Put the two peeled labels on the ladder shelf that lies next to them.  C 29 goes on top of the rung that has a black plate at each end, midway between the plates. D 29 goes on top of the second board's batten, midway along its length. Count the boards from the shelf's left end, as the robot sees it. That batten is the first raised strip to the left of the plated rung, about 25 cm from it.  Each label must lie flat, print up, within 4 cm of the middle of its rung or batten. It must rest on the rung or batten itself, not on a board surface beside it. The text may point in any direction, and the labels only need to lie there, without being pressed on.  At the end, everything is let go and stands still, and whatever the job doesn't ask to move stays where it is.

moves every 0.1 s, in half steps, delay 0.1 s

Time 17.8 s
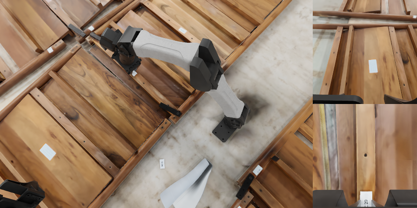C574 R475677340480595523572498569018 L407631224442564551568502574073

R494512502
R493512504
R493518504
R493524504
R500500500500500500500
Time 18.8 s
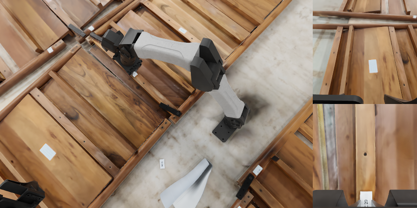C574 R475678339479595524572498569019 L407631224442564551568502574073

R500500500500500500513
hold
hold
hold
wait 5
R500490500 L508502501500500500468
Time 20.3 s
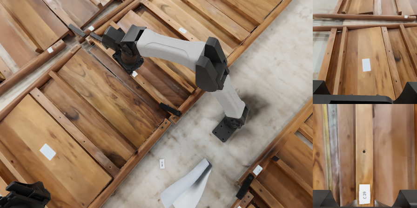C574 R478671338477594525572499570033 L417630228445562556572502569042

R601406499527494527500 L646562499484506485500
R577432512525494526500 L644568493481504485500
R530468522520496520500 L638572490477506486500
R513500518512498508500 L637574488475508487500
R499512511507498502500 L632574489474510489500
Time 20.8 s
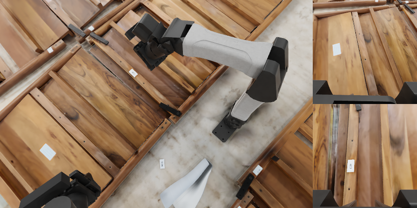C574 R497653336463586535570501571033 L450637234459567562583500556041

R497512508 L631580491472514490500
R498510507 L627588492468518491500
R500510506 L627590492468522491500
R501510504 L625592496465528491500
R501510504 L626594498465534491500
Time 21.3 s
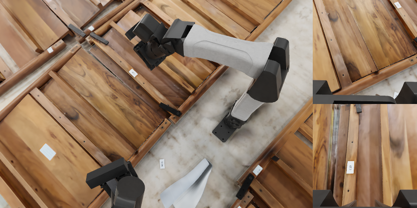C574 R497654337462586535569501572033 L479649236476578558593500537041

R501508504 L622600502465538491500
R501504504 L623600506469542490500
L603596510477538489500
L586596512481534490500
L556580509491522492500
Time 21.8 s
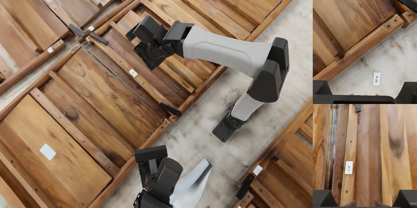C574 R497655338463585537569500572033 L502668236492590544599503513041

L534574502493514495500
L517554495496508498500
L509538495497506500500
L506526495
L503522492496506501500
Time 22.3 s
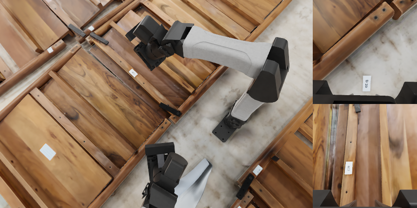C574 R497655338463585537569499572033 L507676238497590543600500507041

L501522489494504502500
L498522486494504502500
L498520486494504502500
L498514489494504502500
L502506496
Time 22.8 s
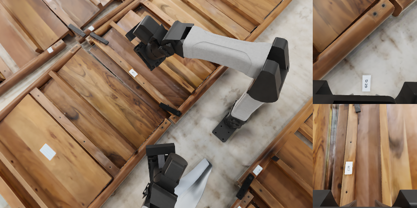C574 R497655338463585537569499572033 L507679237497591541600500506041

hold
hold
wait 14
L500502506
L498506510
L499508511
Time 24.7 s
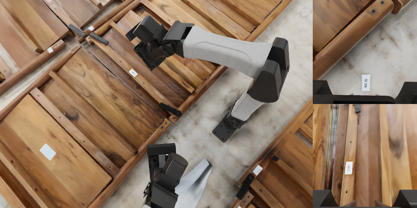C574 R497655338463585537569499572033 L508679237497591541600501505041

L499512514
L500512516
L502510517
L502510520
L501512526504500496500
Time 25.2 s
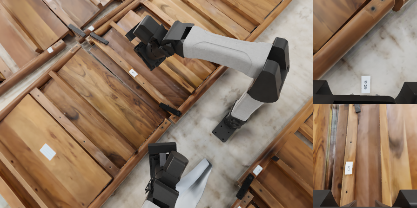C574 R497655338463585537569499572033 L508681237497592539600502504041

L500510524504500496500
L500512524504498496500
L501514523506498498500
L500514521
L499516520
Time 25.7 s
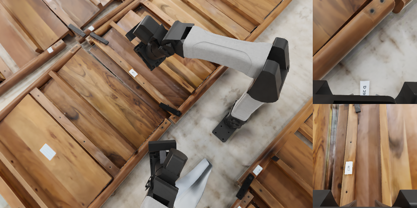C574 R497655338463585537569499572033 L508683240497592540600501504041

L497518518
L496518514
L495522510
L493524507
L491526505
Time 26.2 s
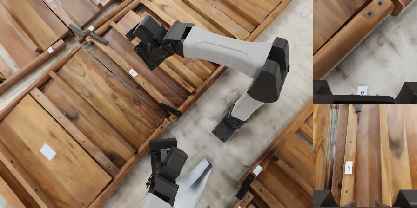C574 R497655338463585537569499572033 L509685242498591541600500504041

L490532501
L489534497
L489534497
L489532497
L490536498
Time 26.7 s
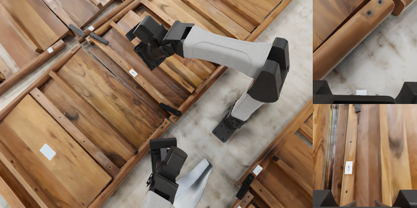C574 R497655338463585537569499572033 L509687242498591542600500504041

L500500500500500500500
hold
L500500500
hold
L496502501
L496502501
L496502501500498500469
L497502500500498500469
L497502500500500500480
L497502500500500500495
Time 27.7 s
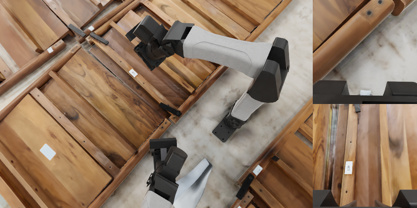C574 R497655338463585537569499572033 L509687242498591542600500504015

L499502499500500500495
L500502500500500500495
L500502500500500500504
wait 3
L500498500
L500494500
L499468501
L499444501
L485402510500490497500
L473370518502480493500
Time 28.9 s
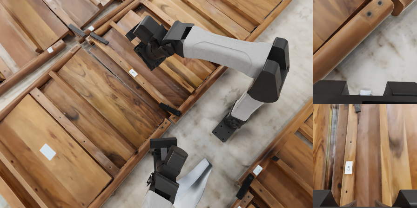C574 R497655338463585537569499572033 L509684243498591541600501504015

L440360535502466490500
L414370539501456489500
L390404542496452490500
L381430541492454488500
L383452545492458488500
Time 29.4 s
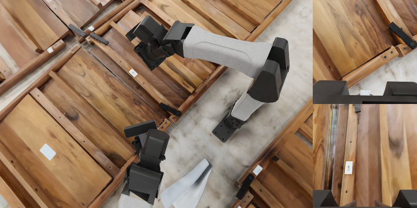C574 R497655338463585537569499572033 L495660256494589546596493527015

L385468554492462488500
L385484560492466488500
L387490563495468488500
L386496567496472490500
L385498570499474490500
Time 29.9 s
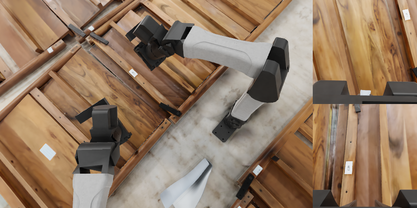C574 R497655338463585537569499572033 L468653271487589544584487553015

L387508571499476490500
L385514570499476490500
L390528566498480491500
L394536565498480491500
L412550551496486493500
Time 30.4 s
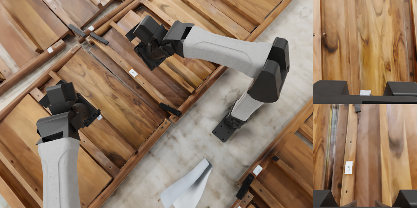C574 R497655338463585537569499572033 L442655288482588544571481567015

L427558541496490493500
L458558522495496494500
L478552511496500496500
L494532502
L498518504
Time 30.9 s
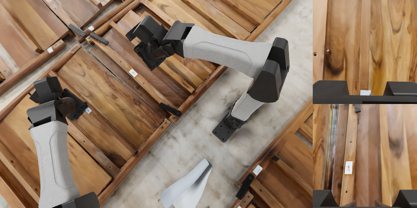C574 R497655338463585537569499572033 L429666296482589541566480573015

L501512504
L501508501
L501506501
L501506501
L501506499
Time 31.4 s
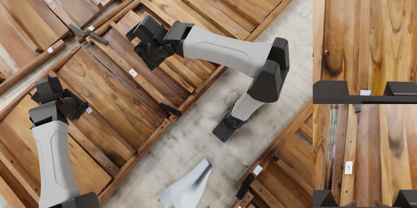C574 R497655338463585537569499572033 L429667296482589542566480572015

L501504499
hold
hold
L499496501
L499496501
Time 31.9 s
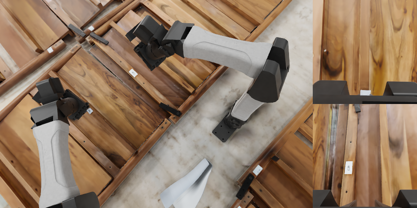C574 R497655338463585537569499572033 L429668296483589541567480572015

L499496501
L499496501
L499496501
L499496501
L499496501
hold
hold
L500496500
L499496501
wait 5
L501508499
L501514499
L501514499
L500520497
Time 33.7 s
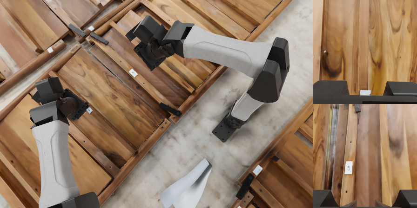C574 R497655338463585537569499572033 L429668296483589542567479572015

L500524497
L502520496
L501518499
L500516500
L500512500
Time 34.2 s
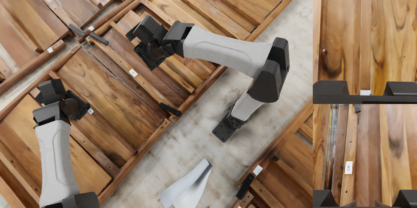C574 R497655338463585537569499572033 L429671296483590541567480572015

L500516500
L500500500
hold
hold
hold
L500500500500500500515
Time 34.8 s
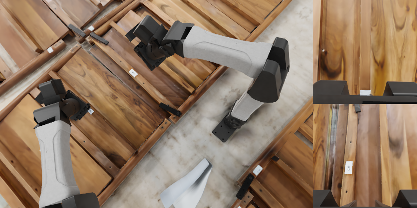C574 R497655338463585537569499572033 L429671296483589541567480572015

L500500500500500500515
L500500500500500500512
hold
hold
hold
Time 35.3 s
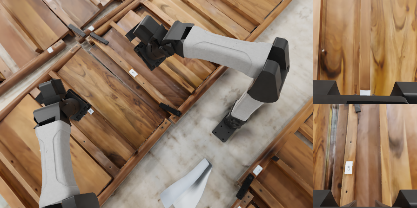C574 R497655338463585537569499572033 L430671296483589542567479572029

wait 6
L500492500
L499482499
L504442483497500508500
L506408465494500514500
L516394427487502530500
L522386392483502544500
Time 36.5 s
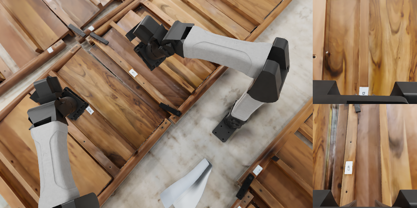C574 R497655338463585537569499572033 L429664295480589542567481572029

L530402383485502543500
L527420395491502535500
L510458433494500524500
L497492460492498515500
L491508484494498508500
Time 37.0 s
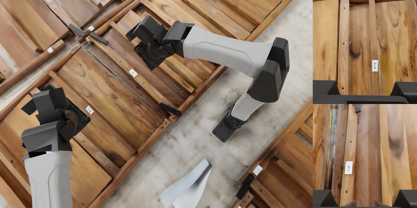C574 R497655338463585537569499572033 L435647278464585538571498571029

L495510491495498507500
L496510493496498504500
L498506494
L498506494
L499506496
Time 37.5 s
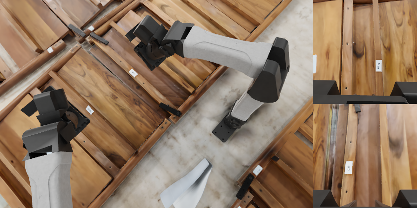C574 R497655338463585537569499572033 L434647277462585537570501571029

L499506496
L499504496
L499500499
hold
hold
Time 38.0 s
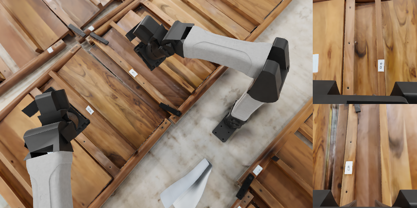C574 R497655338463585537569499572033 L433648276461585535570503572029

hold
hold
hold
hold
hold
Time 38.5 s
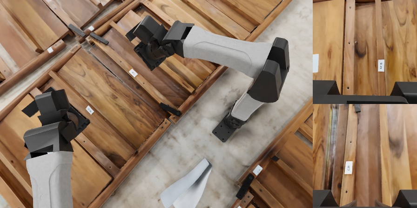C574 R497655338463585537569499572033 L433648276461585535570503572029

hold
hold
hold
hold
hold
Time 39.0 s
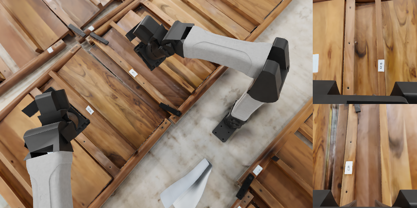C574 R497655338463585537569499572033 L433648276461585535570503572029

hold
hold
hold
hold
hold
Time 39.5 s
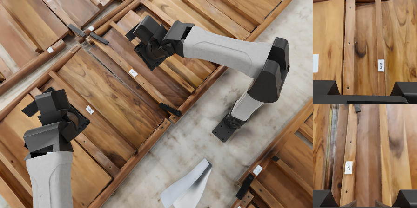C574 R497655338463585537569499572033 L433648276461585535570503572029

done
